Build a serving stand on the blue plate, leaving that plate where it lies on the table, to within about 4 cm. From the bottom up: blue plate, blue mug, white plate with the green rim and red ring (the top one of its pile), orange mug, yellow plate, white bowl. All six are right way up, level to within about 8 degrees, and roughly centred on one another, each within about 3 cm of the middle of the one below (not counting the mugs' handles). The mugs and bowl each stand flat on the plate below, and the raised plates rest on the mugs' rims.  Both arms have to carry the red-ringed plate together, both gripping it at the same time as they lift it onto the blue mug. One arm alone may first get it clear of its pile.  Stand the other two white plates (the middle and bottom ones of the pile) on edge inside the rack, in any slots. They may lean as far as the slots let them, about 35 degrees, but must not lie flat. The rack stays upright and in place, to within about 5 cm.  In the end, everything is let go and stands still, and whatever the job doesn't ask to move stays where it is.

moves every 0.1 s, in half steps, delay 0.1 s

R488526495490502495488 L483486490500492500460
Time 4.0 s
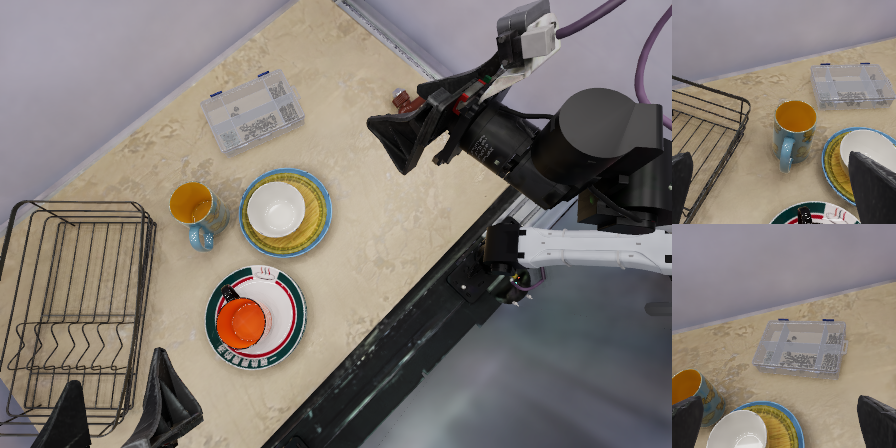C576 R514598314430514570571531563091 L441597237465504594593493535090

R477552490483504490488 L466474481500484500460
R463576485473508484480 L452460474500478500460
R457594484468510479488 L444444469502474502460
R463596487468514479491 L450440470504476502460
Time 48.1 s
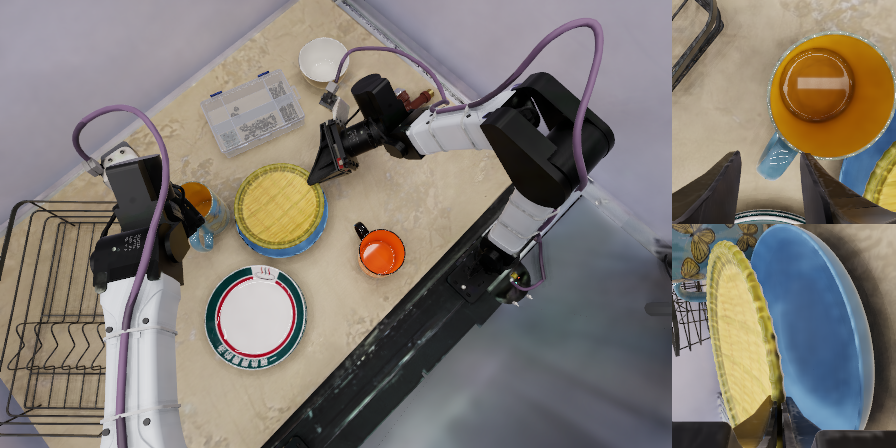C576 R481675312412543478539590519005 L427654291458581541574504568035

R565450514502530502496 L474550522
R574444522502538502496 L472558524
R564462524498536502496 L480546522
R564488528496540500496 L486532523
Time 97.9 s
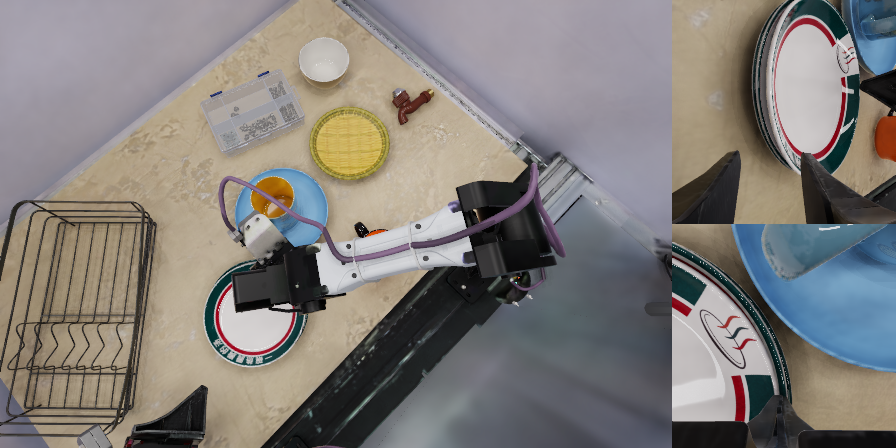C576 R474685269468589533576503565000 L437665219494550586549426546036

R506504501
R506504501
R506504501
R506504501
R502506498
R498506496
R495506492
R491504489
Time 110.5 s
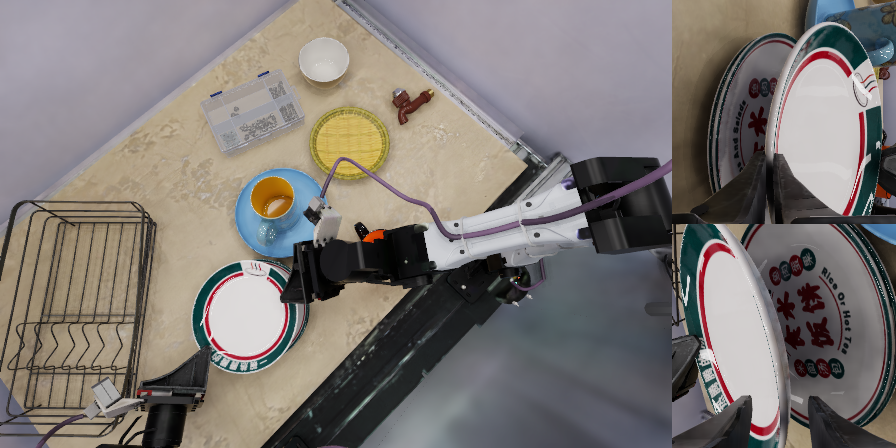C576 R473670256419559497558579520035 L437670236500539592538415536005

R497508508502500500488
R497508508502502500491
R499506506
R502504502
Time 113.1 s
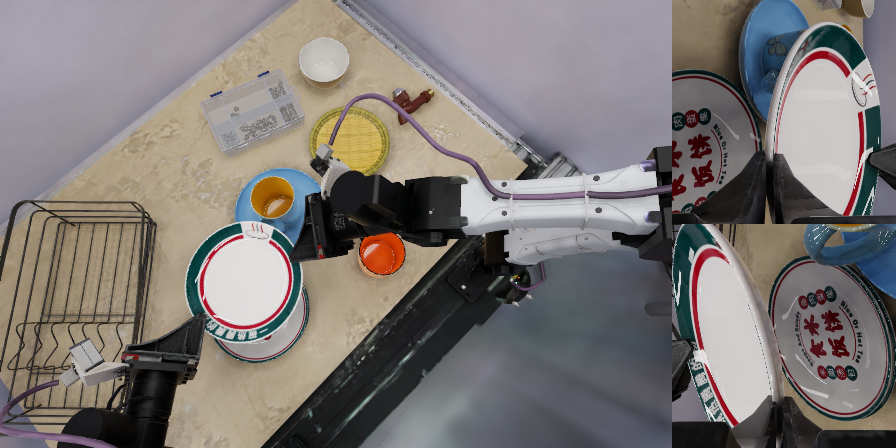C576 R477653272419559496557580518006 L441650251500542591541417538005

R508470571503502508495 L506468573
R509470579507502509495 L505466581508498505496
R507468585509502511495 L507466585510498505496
R503466577509502511495 L503464577510498505496
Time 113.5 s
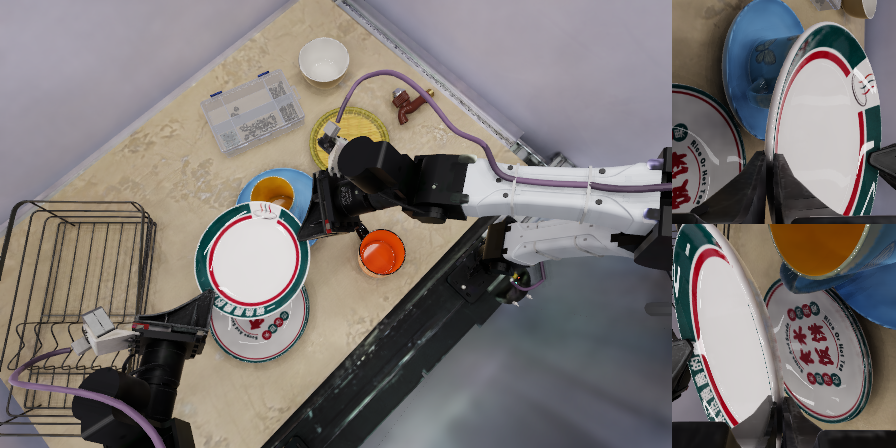C576 R480653281420559495558580515006 L444650261501544590540418540005

R505468585509502511495 L503466585510498505496
R502470589509500511495 L503468587510498505496
R499472578507500511495 L503470579508498505496
R503478585507500509495 L501476584508496505496
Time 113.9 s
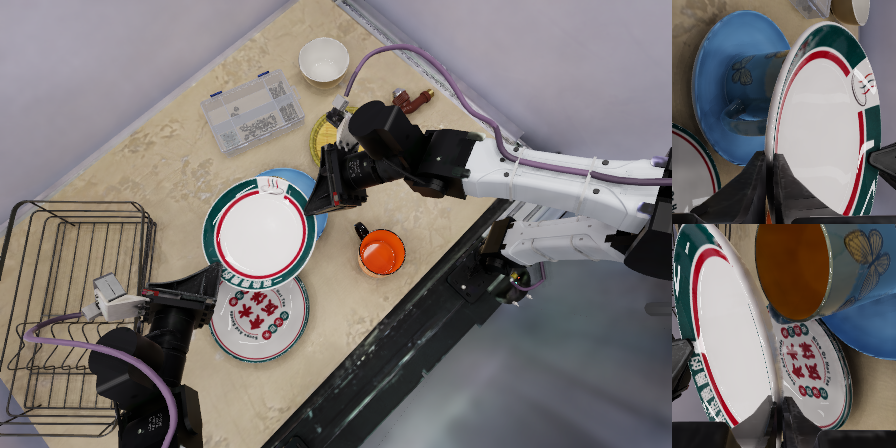C576 R483653292419558495557581515006 L447649272502544590541418540005

R503480585507500511495 L503478583507496507496
R499480576507500511495 L503476577507496507496
R500492568507502511495 L498488568507496507496
R497498556507502511495 L495494554507496507496
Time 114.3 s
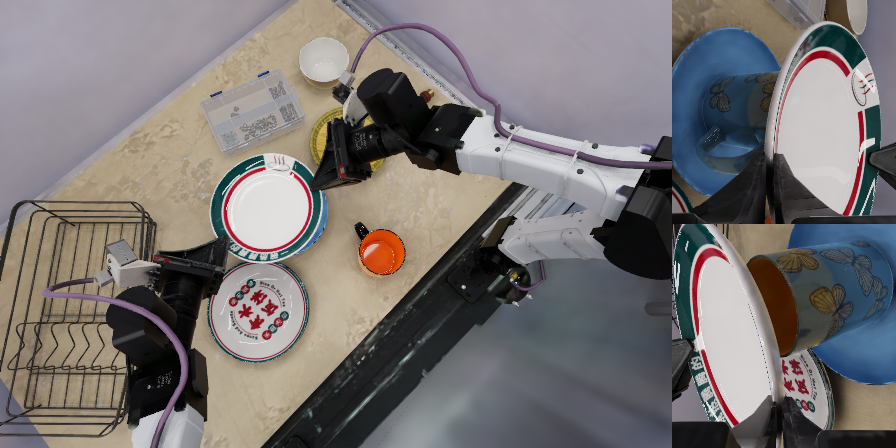C576 R485654303419558495557581514006 L449650283502545589542419540005

R494500550507502511495 L494496548509496507496
R489504539507502511495 L491500537509496507496
R488506527507502511495 L488502527507496507496
R488508521507502511495 L488502519507498507496
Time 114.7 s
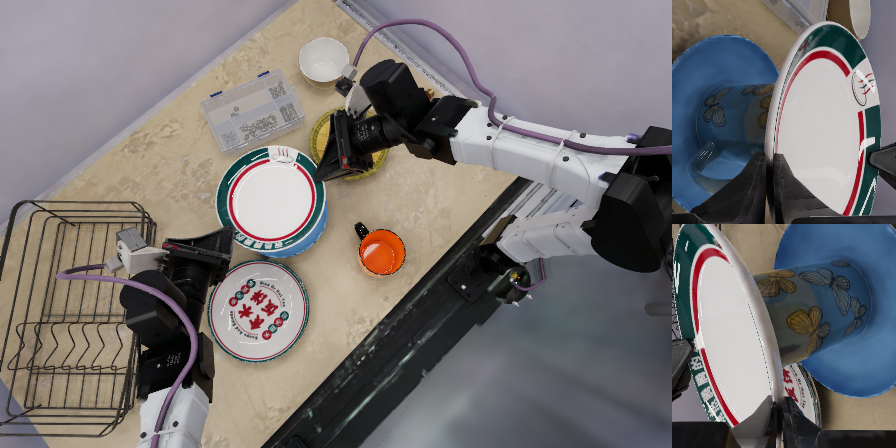C576 R486657307418558495556581515006 L450653287501545590542419540005

R490510517505504510495 L491504515507498507496
R491506515505502508495 L491502513505498506496
R493508513505502508495 L493504511506498504496
R493510513503502506495 L493508509506498504496
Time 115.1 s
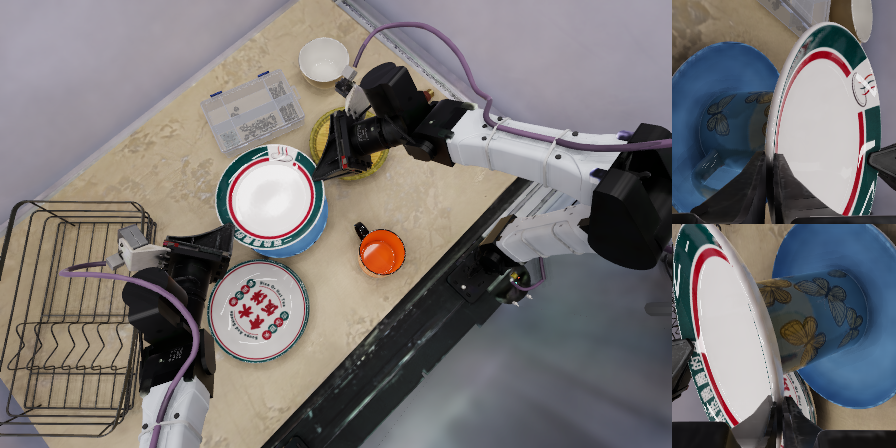C576 R485658308417556496555582516006 L449654289501544590543419539005

R493516511503502506495 L493514507506498504496
R493516511504502504495 L495516508
R495510510 L496510506
R497510508 L497510506
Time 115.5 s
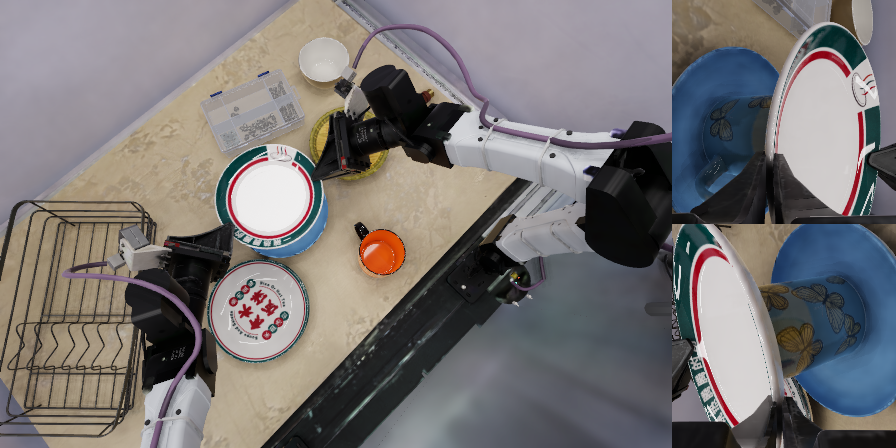C576 R485659309416555497554583517006 L449655289500542591544419538005

R497508506 L500510504
R497508506 L500510504
R497508506 L498510504
R499508506 L498510504
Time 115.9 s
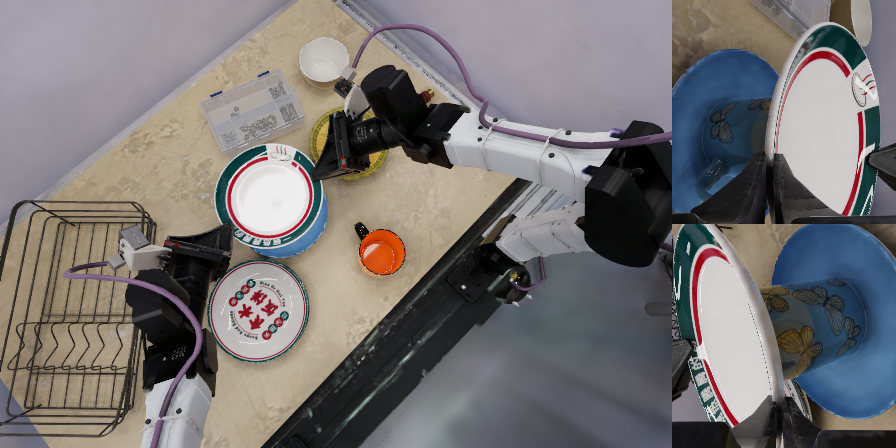C576 R485660309416554497553583517006 L449655289500542591545419538005

R499508506 L498510502
R500508504 L500510502
R500508502 L500510500
R500508500 L500510498
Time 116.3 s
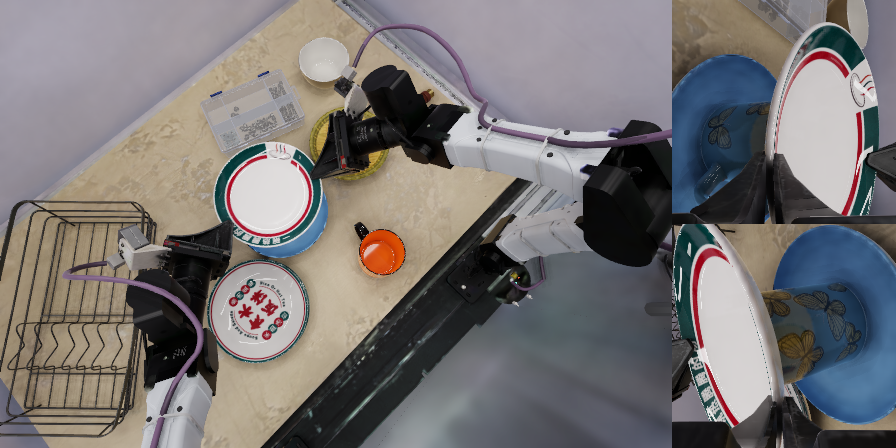C576 R484660310415553498552584518006 L448655290499540592545418536005

R502508498 L500510496
R502506498 L500512496
R502506496 L500512496
R502506498 L500510496
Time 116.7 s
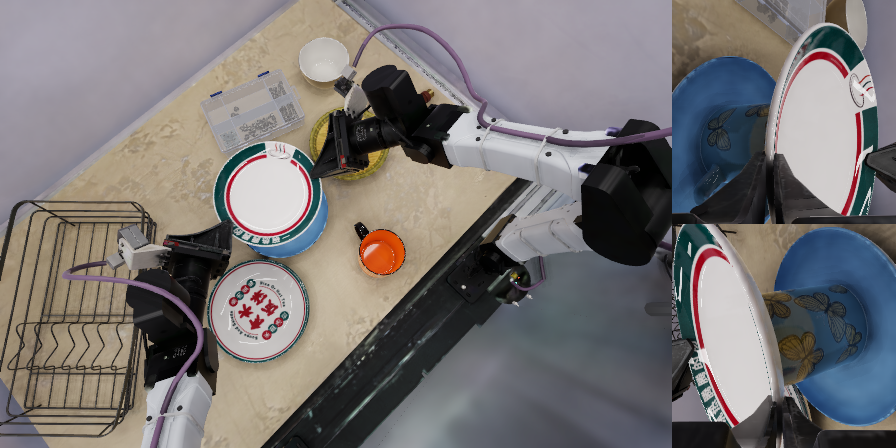C576 R484660310415553498552584518006 L448655290499540592545418536005

R502506498 L502510496
R502506498 L500510496
R502506498 L502510496
R502506498 L500510496
R502506498496500498533 L500510496496500498534
R502506498498500498533 L502510496496500498534
R502504496500498498528 L500506498496500500529
R501492492506494503500 L496478506
R501486490508492505500 L493470507508500505500
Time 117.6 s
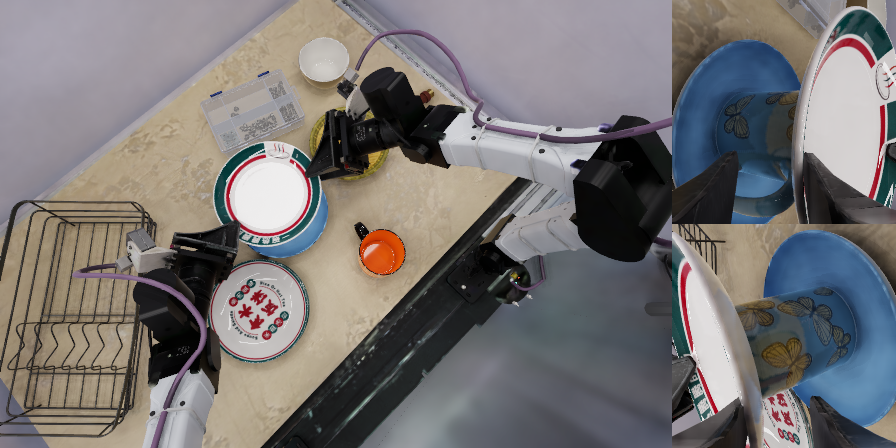C576 R484662311417555499555583511037 L449660289500545589543419540039

R501486490508492505500 L495470508508500505500
R501486492508492505500 L495470508508500505500
R501488492508492503500 L495472508508500505500
R501492494504494502500 L495474508508500505500
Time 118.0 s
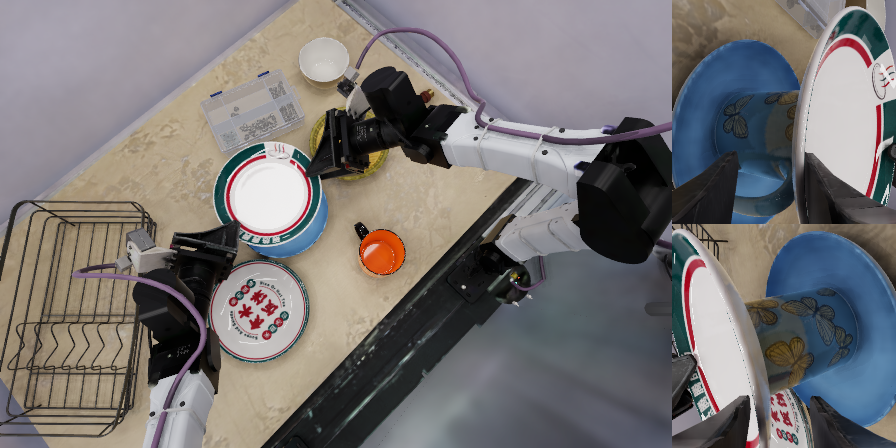C576 R484662311416555500554583513037 L449660289500545590543419540039

R499492494 L495470508508500505500
R500490496 L495468508508500503500
R514482497 L497466492506500503500
R530472499 L498470474
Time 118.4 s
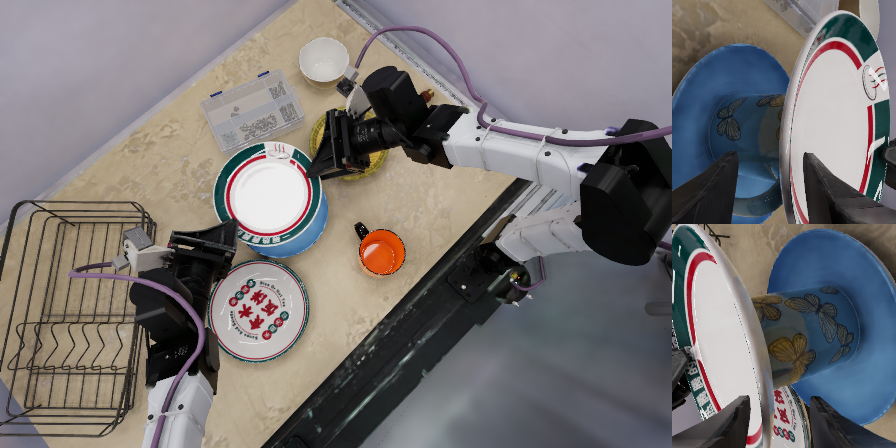C576 R485661311416554499553583516037 L449657289500543590544419539039

R548462498 L504472452
R560458501 L505476438
R571462494501500494500 L503494418
R576468484501498490500 L498506409492498497500
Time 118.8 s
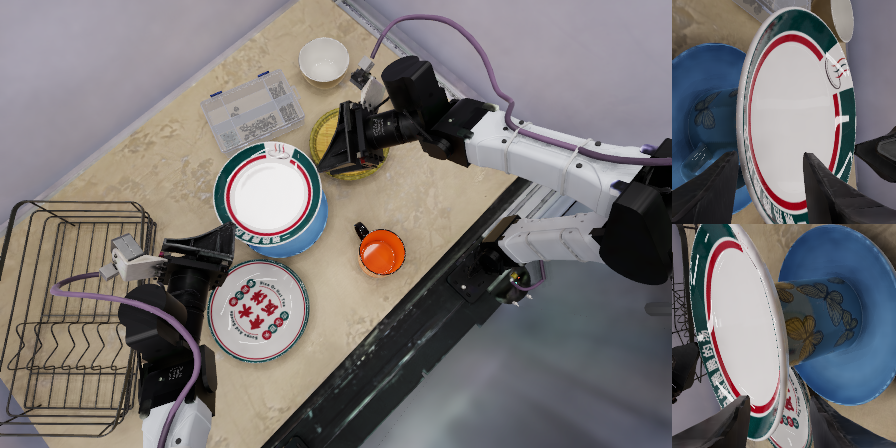C576 R491654311415552501551584518037 L450647284500538592546418534039

R565478463507496485500 L490524403490500495500
R552484450514496481500 L484536400490500495500
R539492445516496479500 L482546404491502493500
R527504438520500474493 L480556406491502493500
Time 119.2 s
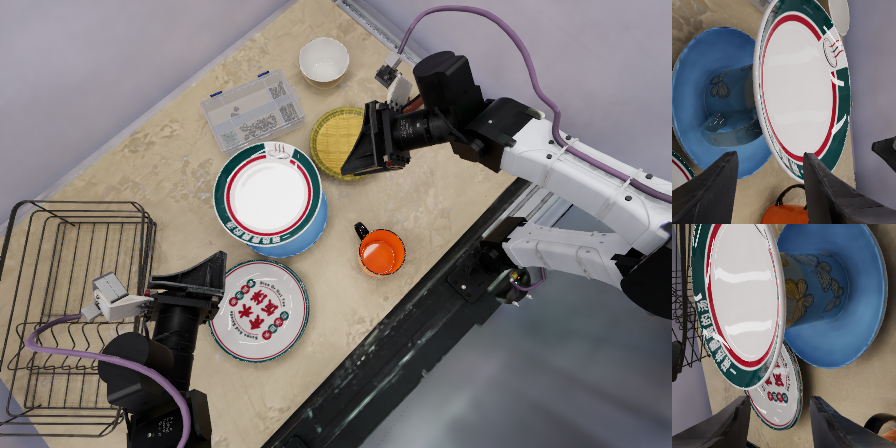C576 R501649307416555503554581524037 L448644271498538593545418534039

R520518435522504472493 L482558408491504493500
R516524433525506470494 L482560406492506495500
R513526463518512475500 L494552433492508495500
R508536473516516473491 L496552435492508495500
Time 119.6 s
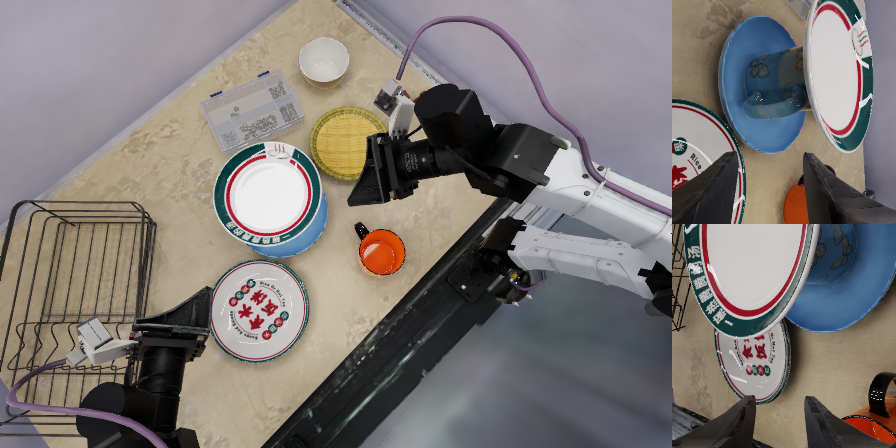C576 R503647293420560505557573539031 L442648257496539592544418536039

R500544472519520471491 L496554431492510495500
R494546455523518470494 L487562415493506493500
R495538469518516477500 L496554433493506493500
R487540489520522478491 L504554434493510493500
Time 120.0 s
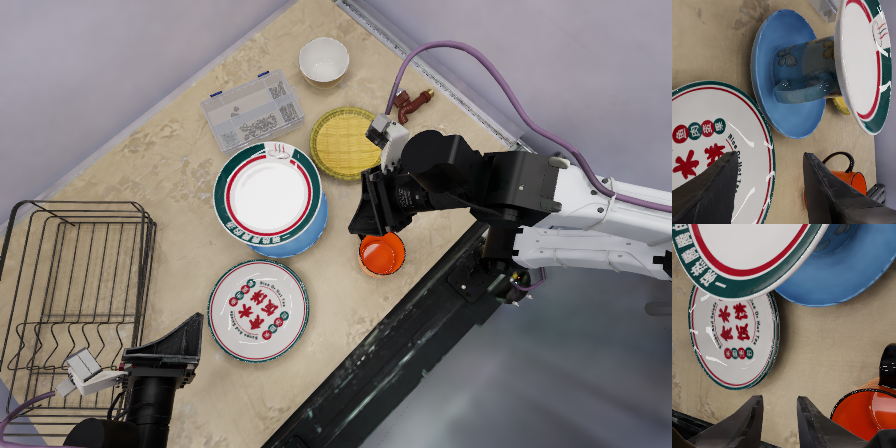C576 R503650282426566508561563548022 L438652247494539592544419538039

R476538496524524478491 L508556430492512495500
R464542479530520475493 L498566411490508495500
R467526485524516482500 L506556432491508493500
R456510494527520486494 L522556436488510495500
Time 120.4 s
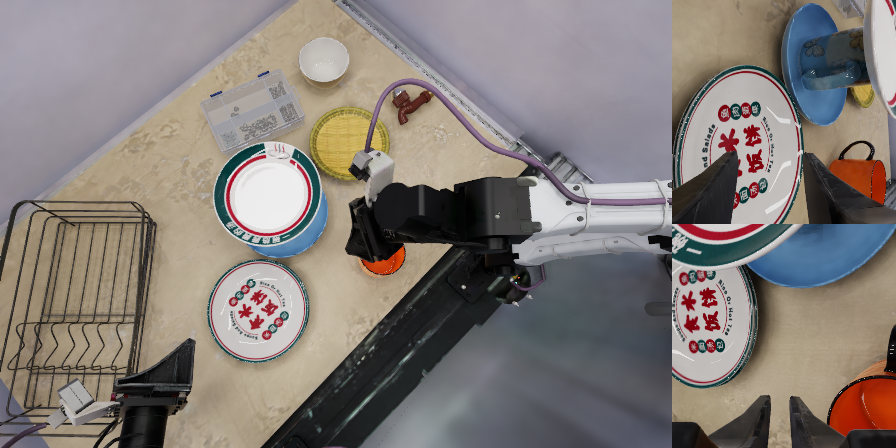C576 R501659276435575515568549555014 L434656237493541591546420540039

R448504496531520489494 L532560430486510497500
R445498491531516491500 L528558430486506499500
R435512486533510485493 L530558434486504497500
R436526498536512481494 L539556449486508495500
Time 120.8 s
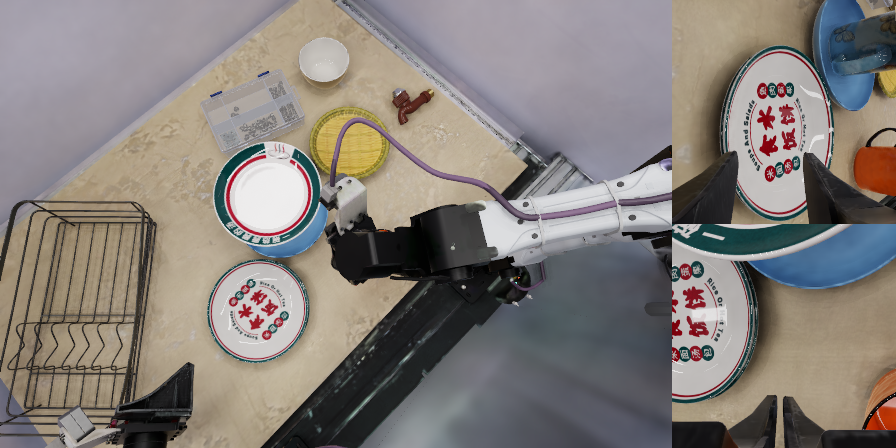C576 R495662271441577523572537559007 L433659229490544589549424543039

R433514504533512485500 L538552457487508491500
R431516504531508487500 L535544471491506489500
R445516511529508488500 L530536482495506488500
R448512516527508490500 L527530490497506486500
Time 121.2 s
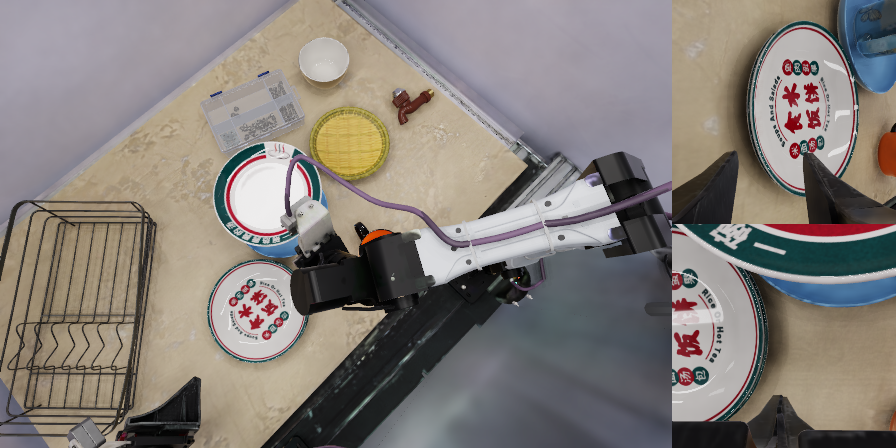C576 R487667269449580532574522563000 L435662223489549587553429547039

R457510514525506490500 L523528494499504486500
R467508513523504490500 L521526494499502484500
R473504514521504492500 L518526496499502484500
R479502514519504494500 L516522497499502486500
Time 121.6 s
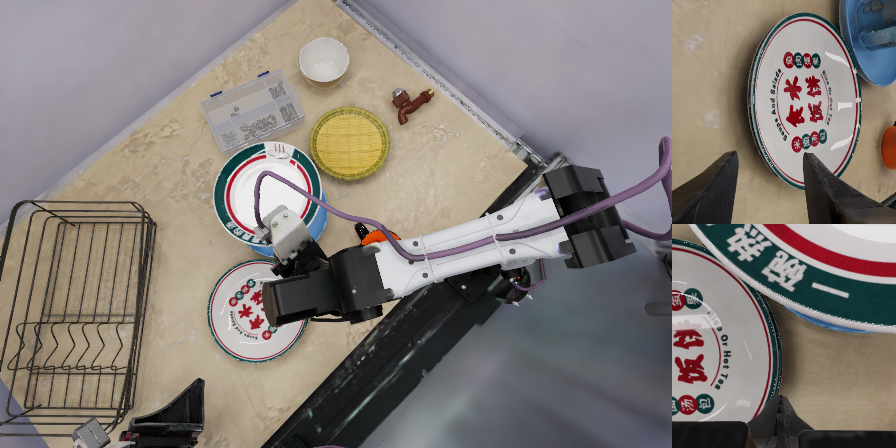C576 R479671269454580538575513565000 L436663222491550586553429547039

R479502514519504494500 L512514499501502490500
R481504514517504493500 L506506501
R481504514516504495500
R481504514516504495500
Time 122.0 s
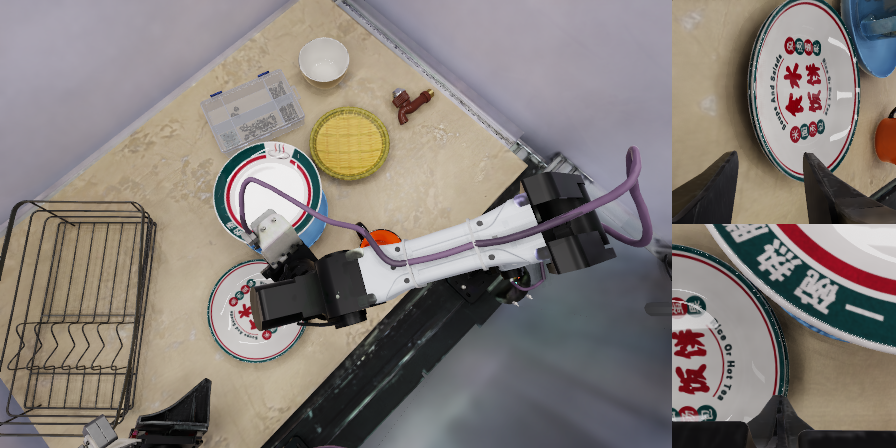C576 R477672269456580540575509566000 L438666221494550586549426546039

R487500515516504495500 L498496500
R489496513514506497500 L496498500
R493496513514506499500
R497496514512506499500
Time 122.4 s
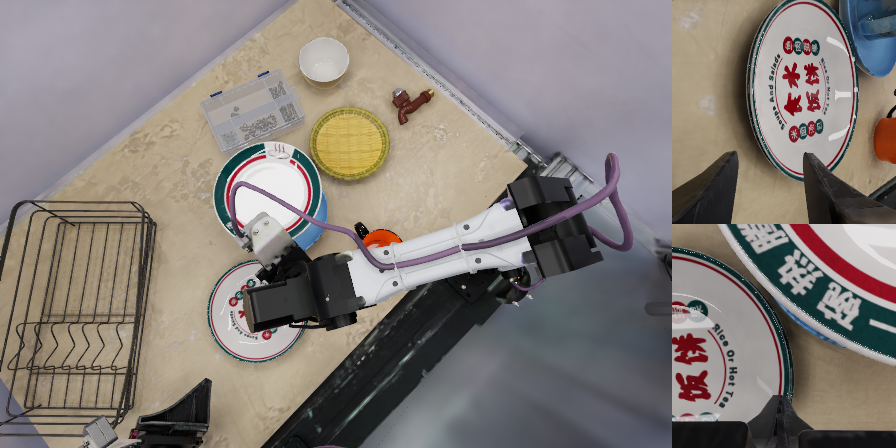C576 R475673269457580541574506566000 L438666221494550586549426546039

R495496514512506499500
R495496514512506499500
R495496512512506501500
R499498510508504501500
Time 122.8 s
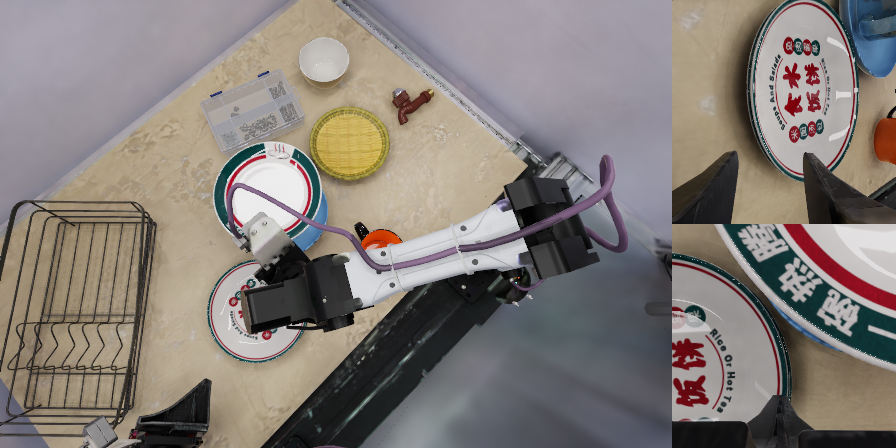C576 R475673270458579543575504566000 L438666221494550586549426546039

R501498508
R500498504
hold
hold
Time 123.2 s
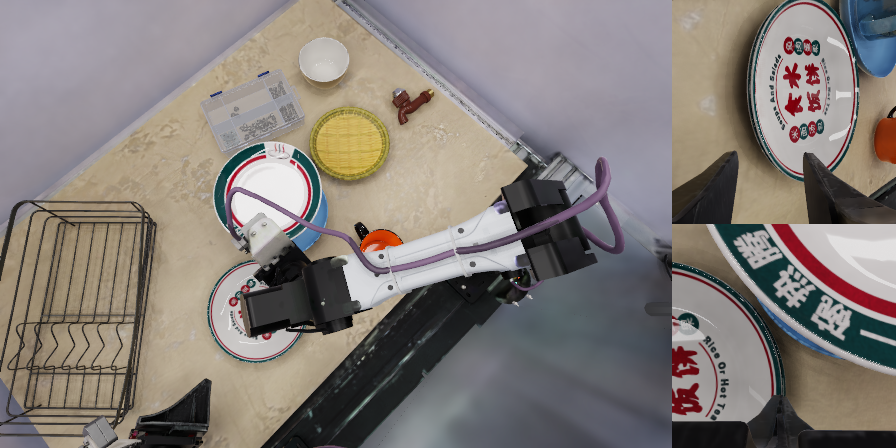C576 R475672271458578547576502566000 L438666221494550586549426546039

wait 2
R498522502
R496540502
R496542504
R500554502
R502552502
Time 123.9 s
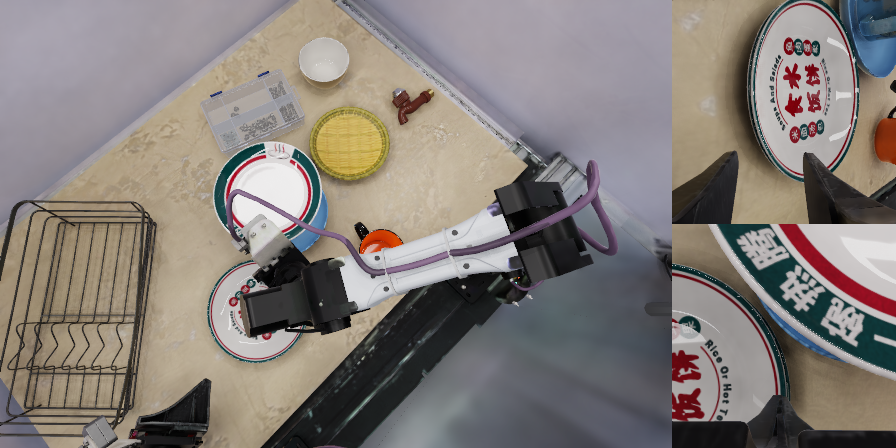C576 R474675271458578547576502565000 L438666221494550586550426546039

R502548500
R502546502
R502540500
R502536500
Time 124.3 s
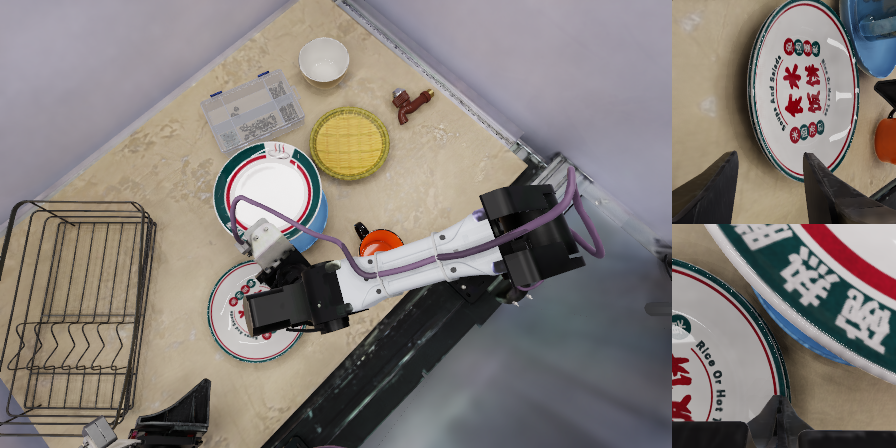C576 R474680271458578547576502565000 L438666221494550586550426546039

R504536500
R506536503
R508536503
R508532503
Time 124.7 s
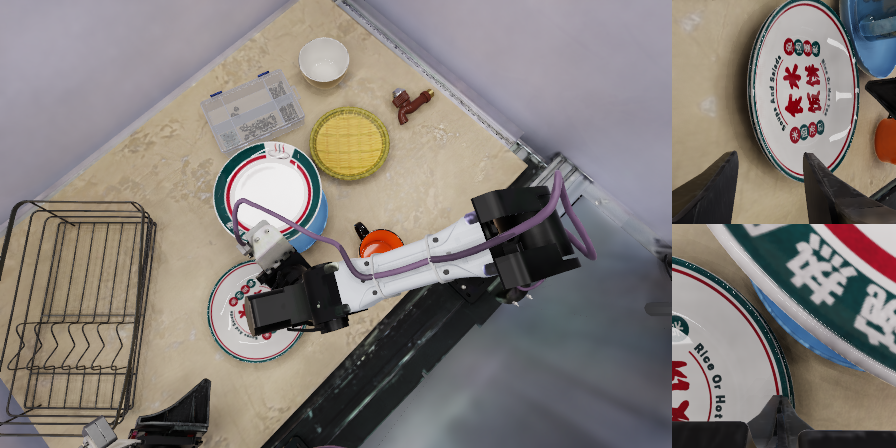C576 R473683271457578547576503565000 L438666221494550586550426546039

R506524501
R506520501
R508518501
R508518503
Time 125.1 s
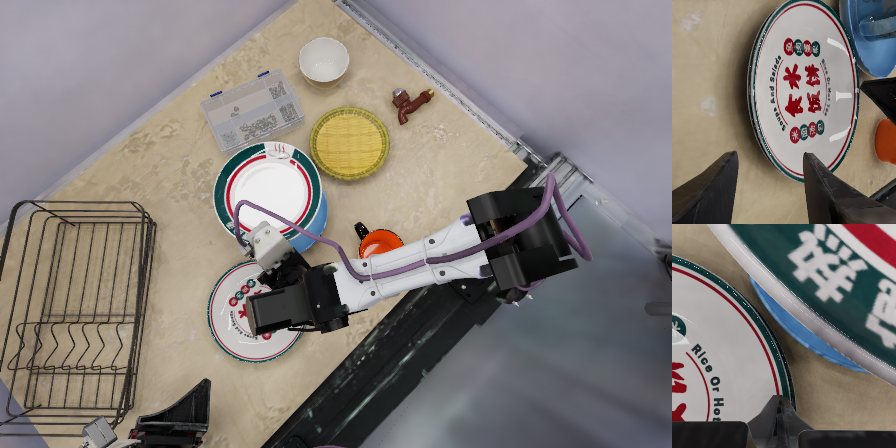C576 R473684270457578546576503565000 L438666221494550586550426546039

R508518503
R508516503
R506512501
R504508500
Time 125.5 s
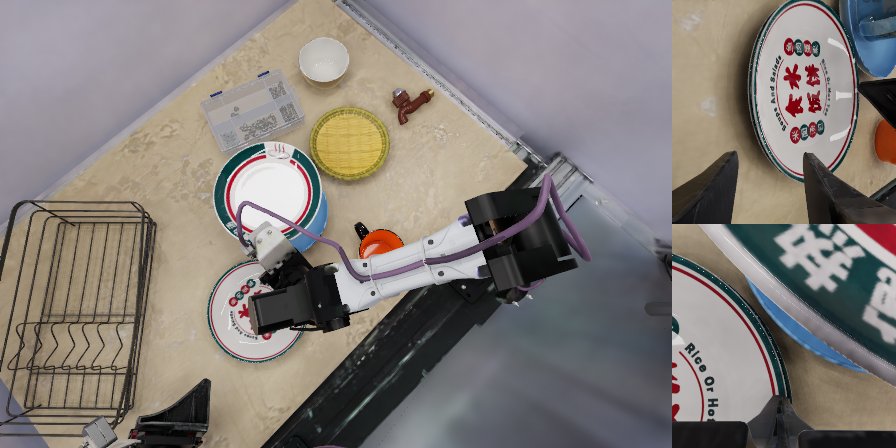C576 R474685271457577547576503565000 L438666221494550586550426546039

R506508501
R506506499
R506506499
R506504499
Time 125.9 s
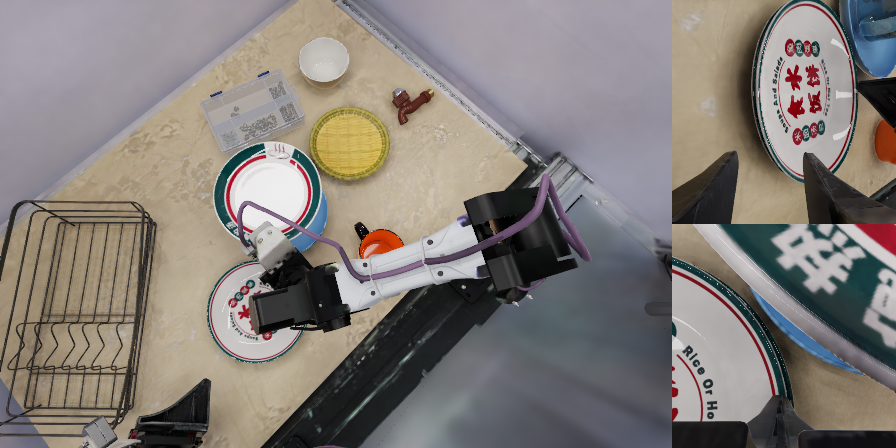C576 R473686271457577547576503565000 L438666221494550586550426546039

R506504499
R506504499
R504504498
R504502498
R504502498
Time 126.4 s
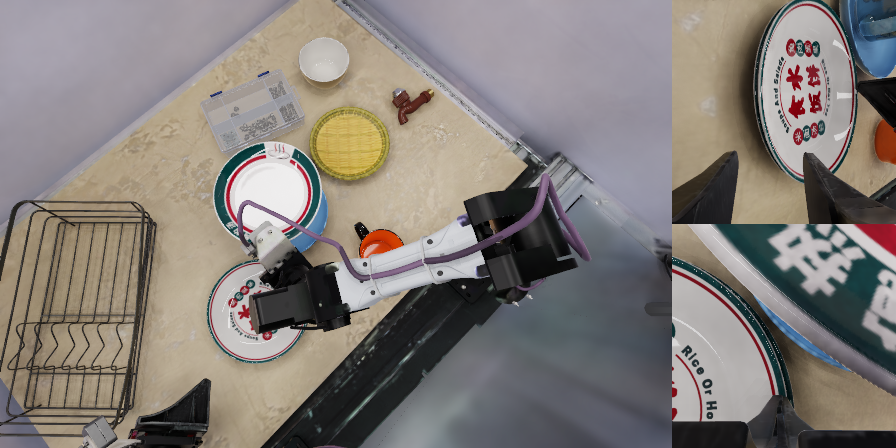C576 R474686271457577546576503565000 L438666221494550586550426546039

R504502498
R504502498
R504502498
R504502498
R504502498
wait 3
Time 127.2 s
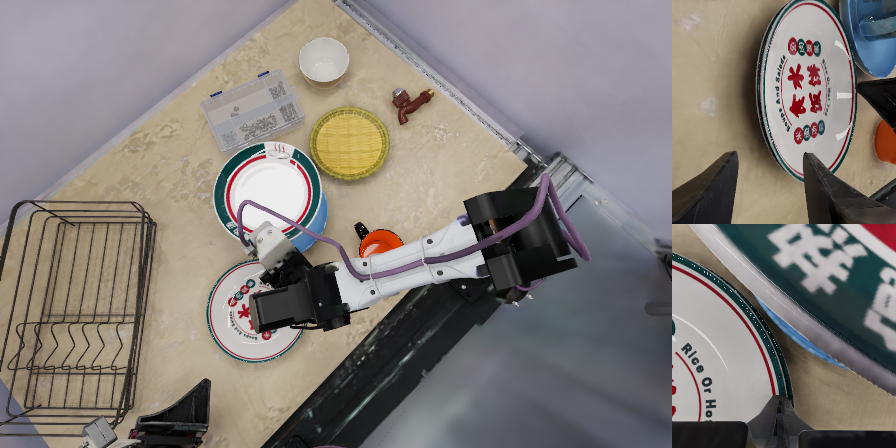C576 R474686271457578546575503566000 L438666221494550586550426546039

R502496500
R504494502
R498496500
R494498496
R492498495
R489500493
R485502493
R485502493
R479502490
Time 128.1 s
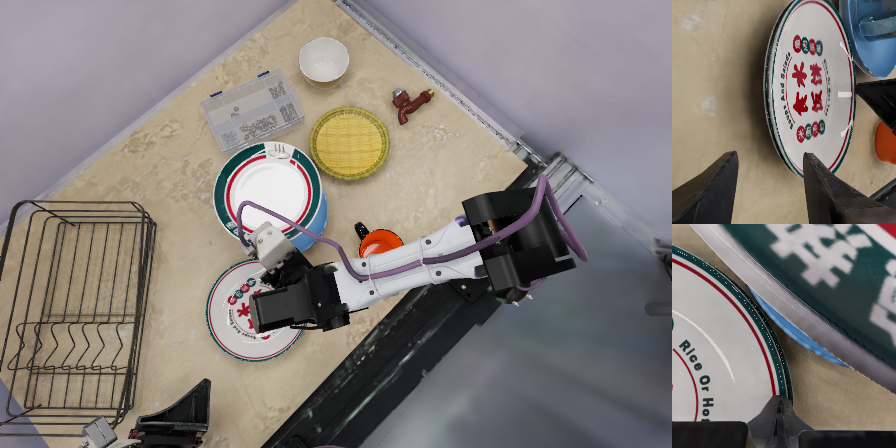C576 R475687271459579546575501566000 L438666221494550586550426546039

R475498486
R473494486499502508500
R471490485499502510500
R471486485499502512500
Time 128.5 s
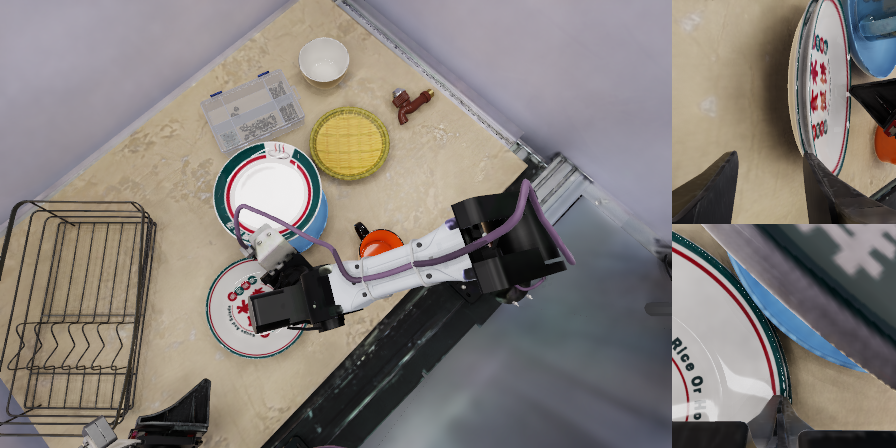C576 R475689271462580547575498566000 L438666221494550586550426546039

R471484485499502512500
R471486485499502512500
R471486485499502512500
R473486488499502512500
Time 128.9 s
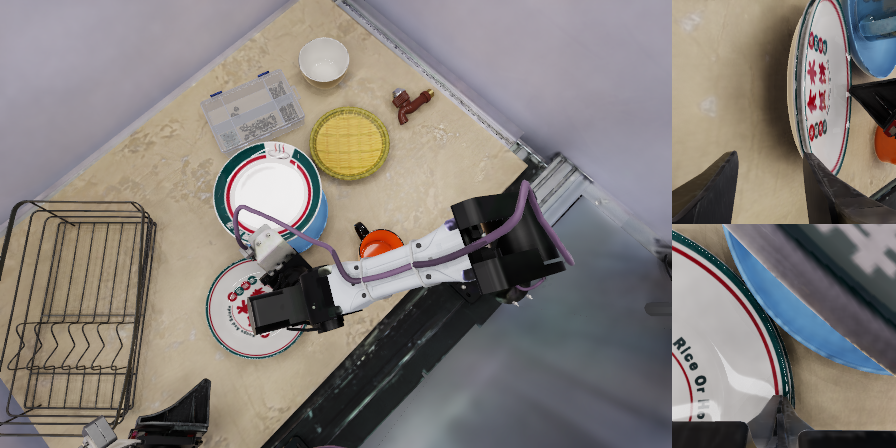C576 R475689270461580546575499566000 L438666221494550586550426546039

R480490496499502508500
R492494505
R501500510
R503498510
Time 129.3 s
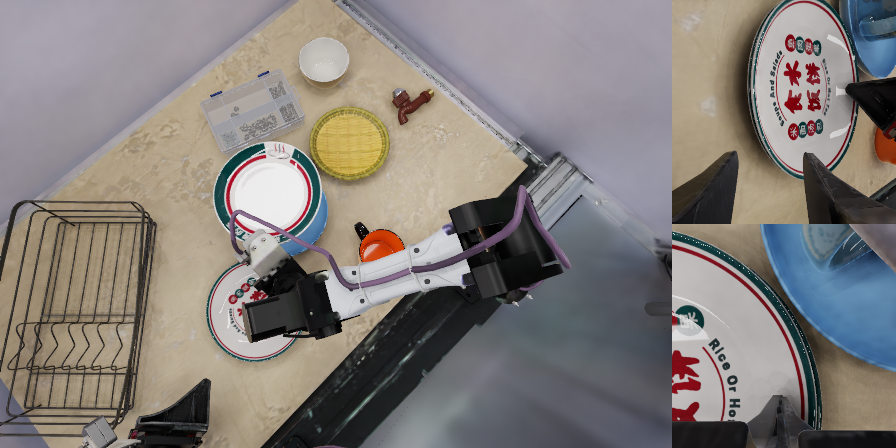C576 R471688268457578545575503566000 L438666221494550586550426546039

R503498508
R503498506
R504498504
R504498504
R504498504
R504498504
R504498504
R502498504
R502498504
R502498504
hold
R500498504
hold
R502484504
R502470504
R503456506
R503446508
R507448515
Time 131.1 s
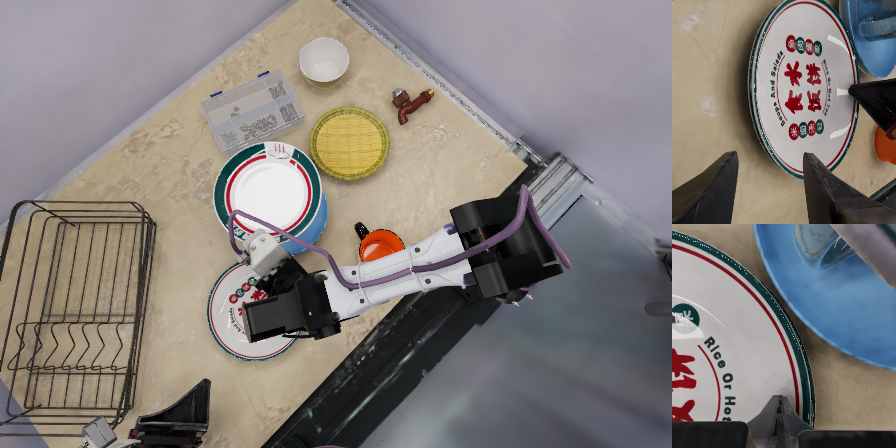C576 R473687268460579546575500566000 L438666221494550586550426546039

R508452521497500508500
R504466518497500512500
R505484514497500510500
R501502506497498508500
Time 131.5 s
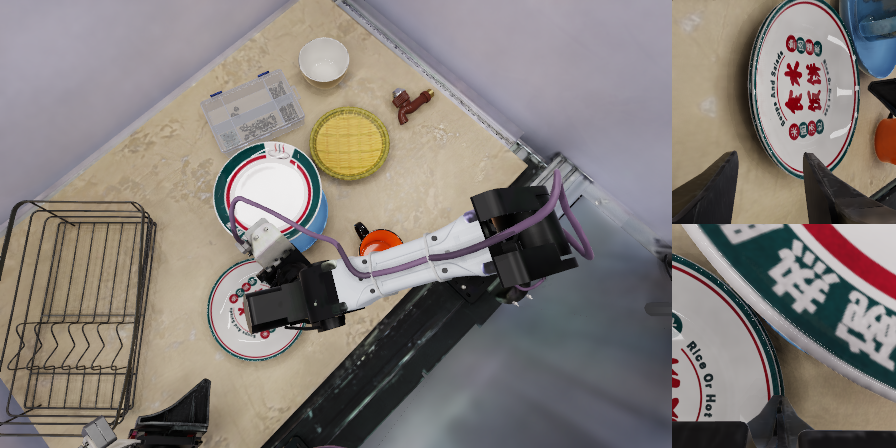C576 R475682272461579547576499565000 L438666221494550586550426546039

R490508497497498510500
R484506495495498512500
R481508492495500514500
R481510492495500512500
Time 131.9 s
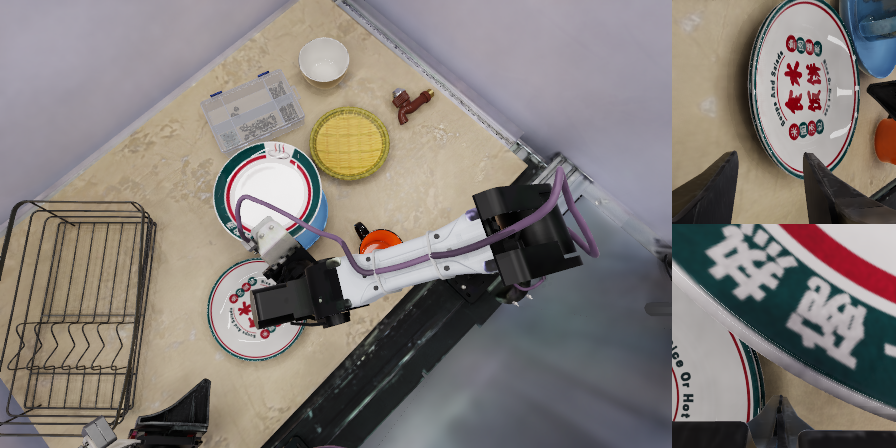C576 R477684273462579548576497565000 L438666221494550586550426546039

R483514492495500512500
R483510492495500510500
R485510493495500510500
R485506493495500510500
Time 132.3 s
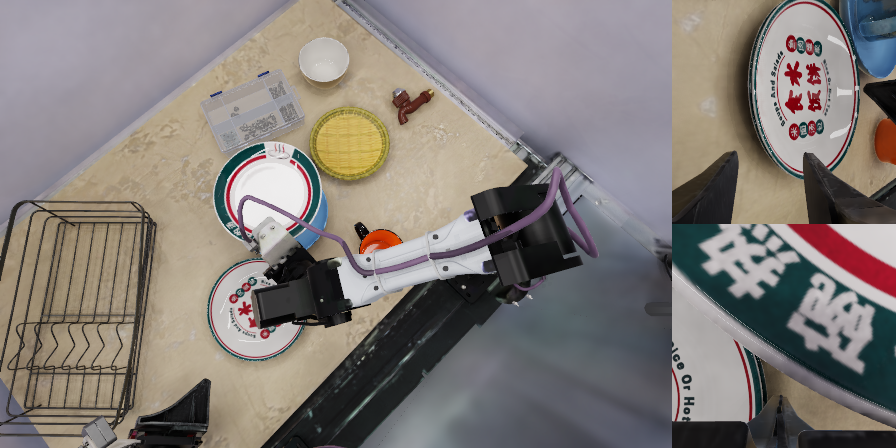C576 R477685273461579548576498565000 L438666221494550586550426546039

R485506493495500510500
R487506493495500508500
R487506493495500508500
R488506495496500506500
